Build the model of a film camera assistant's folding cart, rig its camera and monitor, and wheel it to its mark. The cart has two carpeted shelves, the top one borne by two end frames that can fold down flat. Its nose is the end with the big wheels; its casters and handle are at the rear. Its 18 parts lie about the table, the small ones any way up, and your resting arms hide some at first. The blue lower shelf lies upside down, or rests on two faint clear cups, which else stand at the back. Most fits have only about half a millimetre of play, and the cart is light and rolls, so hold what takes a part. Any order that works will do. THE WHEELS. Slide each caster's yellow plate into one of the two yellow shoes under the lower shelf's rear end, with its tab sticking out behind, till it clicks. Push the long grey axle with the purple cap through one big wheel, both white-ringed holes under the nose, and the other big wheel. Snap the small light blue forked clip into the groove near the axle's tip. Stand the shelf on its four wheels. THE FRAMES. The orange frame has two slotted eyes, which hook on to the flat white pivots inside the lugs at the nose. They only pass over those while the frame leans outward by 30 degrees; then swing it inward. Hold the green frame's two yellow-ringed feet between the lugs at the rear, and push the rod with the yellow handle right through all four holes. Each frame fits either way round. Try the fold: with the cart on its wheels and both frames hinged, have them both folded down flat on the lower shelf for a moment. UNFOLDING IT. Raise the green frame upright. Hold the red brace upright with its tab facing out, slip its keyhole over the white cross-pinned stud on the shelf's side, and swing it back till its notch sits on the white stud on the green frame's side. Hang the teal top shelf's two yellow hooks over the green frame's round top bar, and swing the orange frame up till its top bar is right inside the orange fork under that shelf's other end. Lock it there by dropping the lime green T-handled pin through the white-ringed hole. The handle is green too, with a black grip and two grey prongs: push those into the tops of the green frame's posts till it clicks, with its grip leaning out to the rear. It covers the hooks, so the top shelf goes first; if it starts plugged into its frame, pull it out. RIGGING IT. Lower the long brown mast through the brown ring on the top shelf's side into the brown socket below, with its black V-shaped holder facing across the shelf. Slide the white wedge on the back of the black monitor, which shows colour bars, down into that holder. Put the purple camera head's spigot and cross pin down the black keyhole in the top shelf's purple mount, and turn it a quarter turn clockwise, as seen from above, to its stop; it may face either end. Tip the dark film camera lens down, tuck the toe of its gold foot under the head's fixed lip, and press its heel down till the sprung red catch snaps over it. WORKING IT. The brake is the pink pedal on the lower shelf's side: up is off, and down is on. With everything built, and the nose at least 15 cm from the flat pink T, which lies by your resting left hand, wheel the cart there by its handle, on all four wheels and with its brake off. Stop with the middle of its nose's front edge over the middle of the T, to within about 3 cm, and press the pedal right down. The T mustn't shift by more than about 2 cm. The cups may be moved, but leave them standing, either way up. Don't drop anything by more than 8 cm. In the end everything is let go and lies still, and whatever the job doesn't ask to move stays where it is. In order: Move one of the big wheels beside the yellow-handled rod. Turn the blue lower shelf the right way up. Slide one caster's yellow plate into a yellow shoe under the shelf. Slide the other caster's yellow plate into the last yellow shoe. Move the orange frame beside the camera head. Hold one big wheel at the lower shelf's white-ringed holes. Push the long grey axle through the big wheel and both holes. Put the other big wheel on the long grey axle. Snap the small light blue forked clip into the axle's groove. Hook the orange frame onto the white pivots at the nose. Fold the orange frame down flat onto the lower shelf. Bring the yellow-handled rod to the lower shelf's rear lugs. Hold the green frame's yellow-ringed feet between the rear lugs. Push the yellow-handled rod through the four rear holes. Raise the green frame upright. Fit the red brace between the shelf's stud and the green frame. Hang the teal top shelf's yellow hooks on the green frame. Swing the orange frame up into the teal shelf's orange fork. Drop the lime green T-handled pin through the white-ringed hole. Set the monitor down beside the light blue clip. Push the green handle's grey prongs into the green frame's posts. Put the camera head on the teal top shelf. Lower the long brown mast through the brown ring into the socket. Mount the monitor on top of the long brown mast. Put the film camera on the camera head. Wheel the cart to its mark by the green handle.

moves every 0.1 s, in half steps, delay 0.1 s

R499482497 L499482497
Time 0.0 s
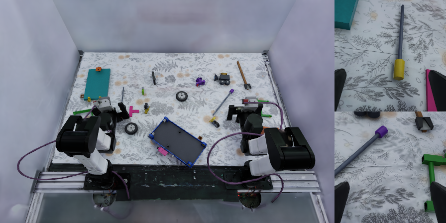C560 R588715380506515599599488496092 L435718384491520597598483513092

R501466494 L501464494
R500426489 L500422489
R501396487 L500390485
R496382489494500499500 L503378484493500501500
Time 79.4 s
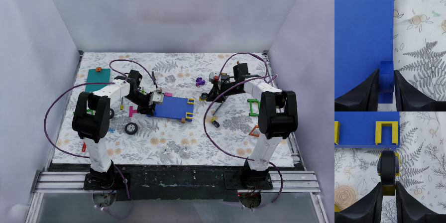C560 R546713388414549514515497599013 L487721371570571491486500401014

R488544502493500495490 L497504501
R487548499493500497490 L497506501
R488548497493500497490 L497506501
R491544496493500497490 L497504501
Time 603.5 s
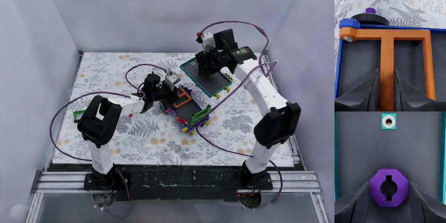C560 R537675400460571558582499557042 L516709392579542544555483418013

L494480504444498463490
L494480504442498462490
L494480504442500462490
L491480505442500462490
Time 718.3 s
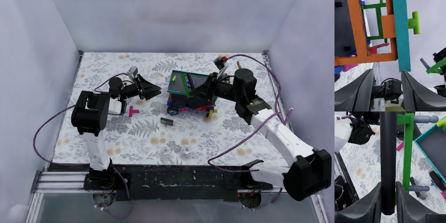C560 R523664366414516549548557566014 L493695394593501536504400492031

R527486503471502531490 L533540534485508494500
R529486504468504534490 L528530532487506494500
R534488508464508539490 L518516523493504495500
R535488509461510540490 L513504514
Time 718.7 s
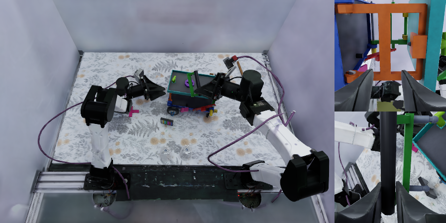C560 R529664369415511552543572554014 L497703398594502533502400501031

R535484509463510541490 L508496506
R535482509463508541490 L507492505
R537484510463508541490 L507494505
R539486510462510542490 L507494505
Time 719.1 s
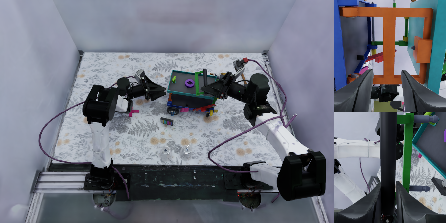C560 R536663371418505558532587537014 L498703398594501533501400502031

R542492514460510542490 L507496505
R546496515458510541490 L505498504
R556502522458510541490 L501502503
R564512528458510541490 L500504500
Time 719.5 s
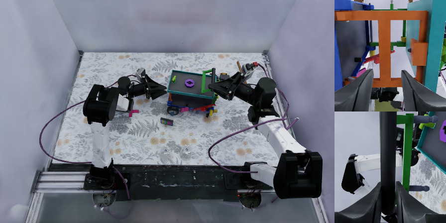C560 R544662374423501564516597519014 L498702399595500532500400500031

R564528528467506531490
R555532524475502522490
R543526516486496513490
R533520510492494508490
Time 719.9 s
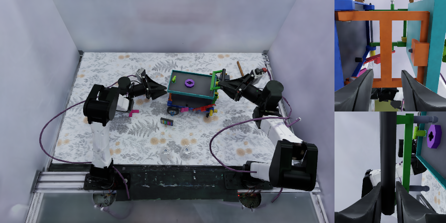C560 R555666379427500569504600504014 L498702399595500532500400500031

R527518507495494507490
R517516505496494505490
R514516504497494503490
R512516503497496503490
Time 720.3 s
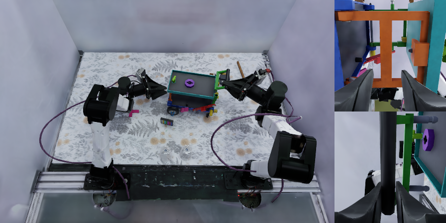C560 R558668380426499568502600504014 L498702399595500532500400500031

R514518504
R515520506495498502490
R516522509495496502490
R516522509495498502490
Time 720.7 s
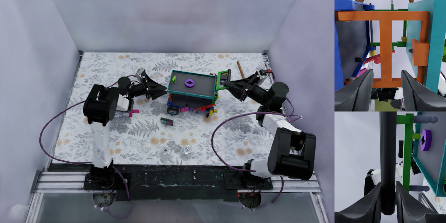C560 R561669381426498567502600505014 L498702399595500532500400500031

R512518507495498502490
R506510502
R502508501
R501510503495498502490
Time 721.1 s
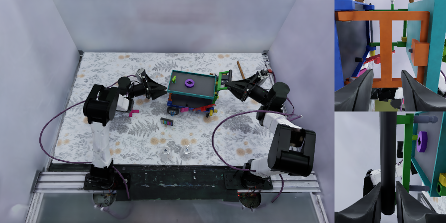C560 R562670381426498567502600505014 L498702399595500532500400500031

R503510503495498502490
R503510503493498501490
R503510503493498501490
R501506503
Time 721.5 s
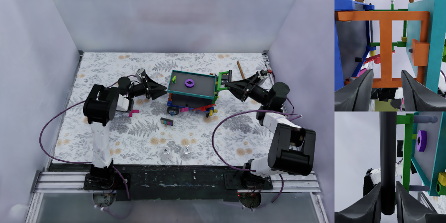C560 R562671381426499567502600504014 L498702399595500532500400500031

R501504503
hold
hold
hold
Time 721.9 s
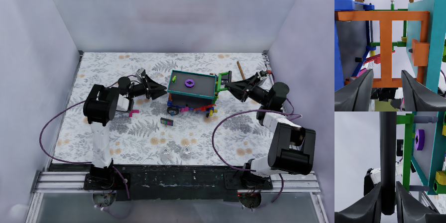C560 R562672381425500566501600501014 L498702399595500532500400500031

R501496503
R501496503
R501494503
R501494503
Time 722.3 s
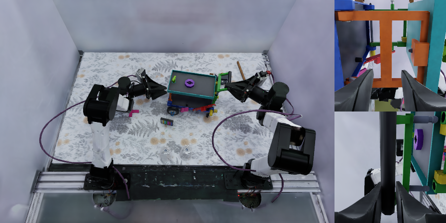C560 R562672381425500566501600500014 L498702399595500532500400500031

R499494502
R500494500
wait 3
L514502504
L525504508497500501500
L525504508
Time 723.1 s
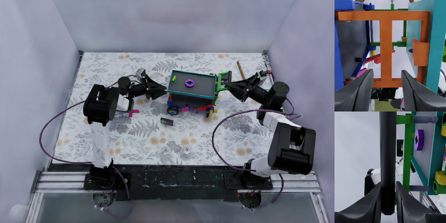C560 R562672382425500566501600501014 L499702399595501531500400501031

L528502512
L523498517
L521498522
L519498521
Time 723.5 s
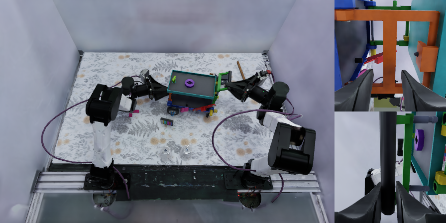C560 R562672382425500566501600501014 L503703398596501529501400502031

L519498521
L520496520
L520496520
L518494519
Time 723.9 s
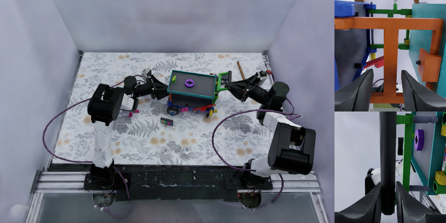C560 R562672382425500566501600501014 L506703399596501529501400502031

L512496518
L507496518
L504496515
L504496515
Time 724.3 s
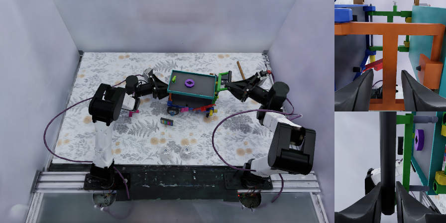C560 R562671381425500566501600501014 L507703400595502530501400503031

L503496512
L503496512
L504496511
L503498508
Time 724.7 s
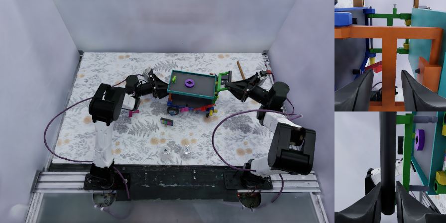C560 R562671381425500566501600501014 L507703401595501531501400502031

L500500504
hold
hold
hold
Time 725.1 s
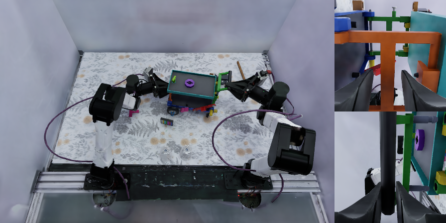C560 R562671381425500566501600501014 L507703402595501532501400502031

hold
L500500500502502501469
L500500500500502500469
L500500500500502500479
L499502497500500500487
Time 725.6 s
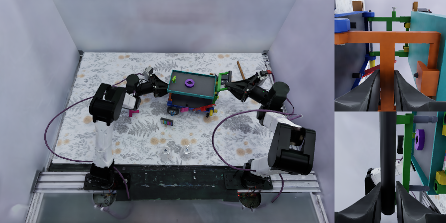C560 R562671381425500566501600501014 L508702402595501531501400501013

L499502497500500500487
L499502497500500500487
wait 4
R499506502
R498512504498500504490
R498512504
R498514504
R498518504493500506490
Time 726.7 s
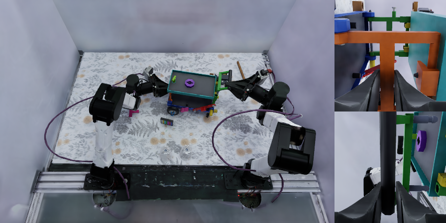C560 R562670382425498566502600505014 L508702402595501531501400501014

R499518502491500505490
R500518500489500504490
R499516497491500505490
R497514497492500503490
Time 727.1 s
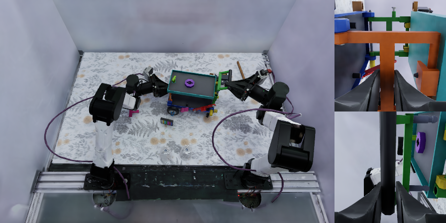C560 R562671382425498566501600504014 L508702402595501532501400501014

R499512497495500502490
R500506500
hold
hold
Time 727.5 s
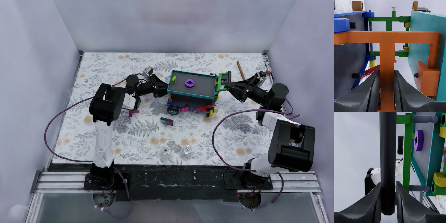C560 R562672382425499566500600502014 L507702402595501532501400501014

R500508500
R500514500
R500518500
R502516501
R500512500
R500516500
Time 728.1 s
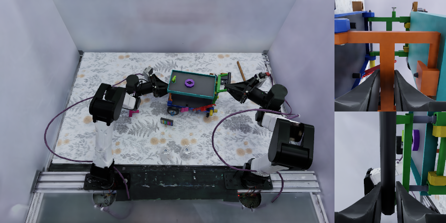C560 R562674382425498566499600501014 L508702402595501532501400501014

R500522500
R500524500
R500522500
R500518500
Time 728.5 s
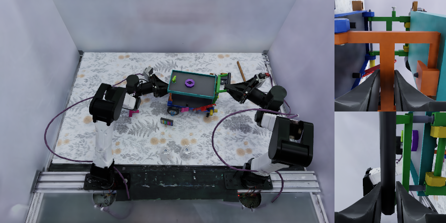C560 R562677382425498567498600501014 L508702402595501532501400501014

R500506500
hold
hold
hold
R500508500501500498490
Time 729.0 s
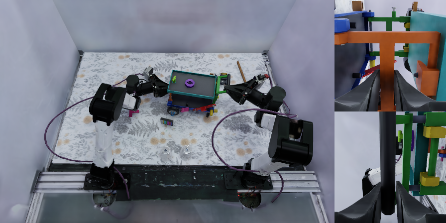C560 R562677382425499567499600501014 L508702402595501532501400501014

R500514500498500499490
R500518500
R501520498496500500490
R499518497496500500490
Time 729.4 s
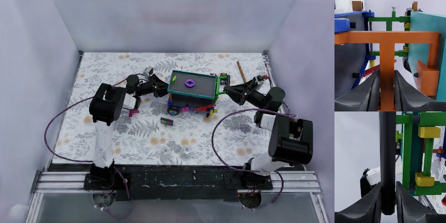C560 R562679382425499567499600500014 L508702402595501532501400501014

R499522497493500501490
R499526497491500500490
R499532497488500502490
R499534497487498501490
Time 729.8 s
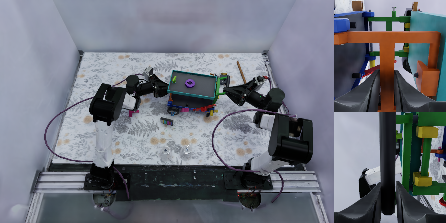C560 R562680381426499567499600500014 L508702402595501532501400501013

R499532497486498503490
R499534497486498503490
R499540497483500504490
R499540497483500504490
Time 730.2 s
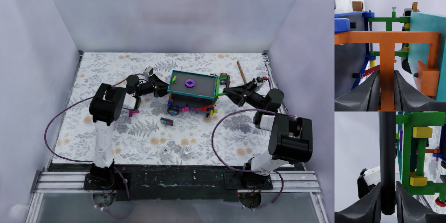C560 R562681382426499567499600501014 L508702402595501532501400501013

R499538497483500504490
R499538497483498504490
R499538497481498503490
R499538497482498501490
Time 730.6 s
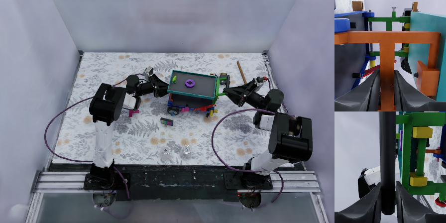C560 R562681382426499567499600501014 L508702402595501532501400501013

R499538497482498501490
R499538497482500501490
R499536497484500502490
R499536497484500502490
R499536497484500502490
R499538497482498501490
R499538497482498501490
R499538497482498501490
R499536497484500502490
R499536497484500502490
R501528498488500502490
R499520497491500500490
R499520497491500500490
R499520497491500500490
R499520497491498500490
R499520497491498500490
R499520497491498500490
R498520499491500500490
R500520500491500500490
R500520500491500500490
R499520497491500500490
R498520499491500500490
R500520500491500500490
R499520497491500500490
R499520497491500500490
R499520497491500500514
R499520497491498500512
R499520497491498500511
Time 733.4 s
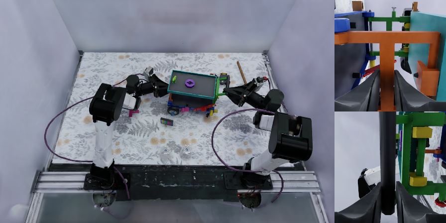C560 R562682382426500567499600500025 L508702402595501532501400501013

R500508500493498501500
R498506499493498501500
R498506499
R505506493
R512506488
R520506480
R521506476
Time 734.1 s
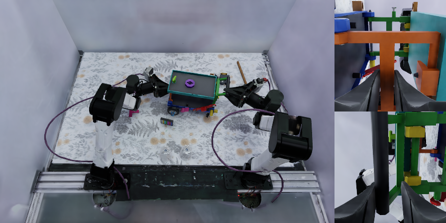C560 R563683381426500567500600500026 L508702401595501531501400501014

R524506475
R521506481 L497500503
R521506483 L493500506
R521506481495502502500 L493500506
